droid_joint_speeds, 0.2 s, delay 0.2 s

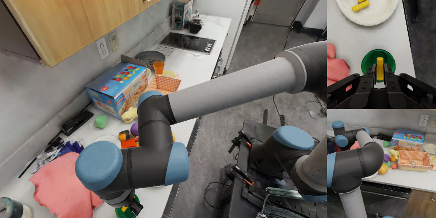R joints -150 -68 86 -108 -90 134, 484 430 144, 0 0 -100, -97 25 0, 12. Camera 342 486 685, 26 -62 -74, -92 -39 0

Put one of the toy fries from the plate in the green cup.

[0.00, 0.00, -0.01, 0.00, 0.00, 0.00, 1.00]
